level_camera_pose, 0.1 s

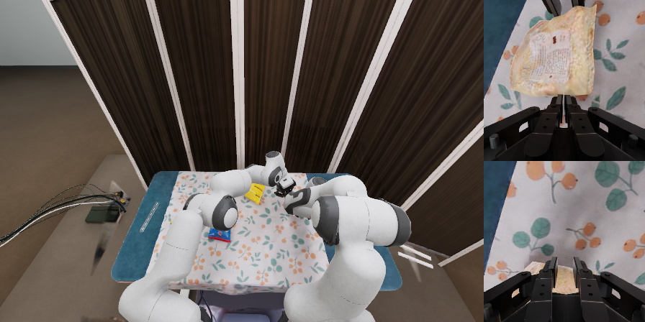R 308 1032 612, -5 99 12, -91 0 -41, 20. L 252 1032 728, 33 94 -13, -87 25 -42, 4. Camera 1104, -1 71 71, 100 1 0
R577758403495599512409500459020 L563758432533594487413525458004

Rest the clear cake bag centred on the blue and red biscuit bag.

R570753402494599513409500458020 L556753429533593487413525456002
